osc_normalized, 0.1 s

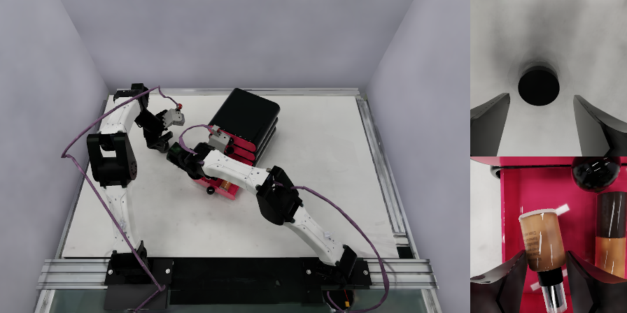R 353 93 62, 65 -26 -72, -46 -88 -11, 38. L 464 292 61, 8 -40 -91, -97 -25 2, 71. Camera -147 7 965, 51 0 -86, 0 -100 0

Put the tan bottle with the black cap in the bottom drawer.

[-0.002, -0.001, -0.002, 0.000, 0.000, 0.000, 1.00, 0.000, 0.000, 0.000, 0.000, 0.000, 0.000, -0.61]
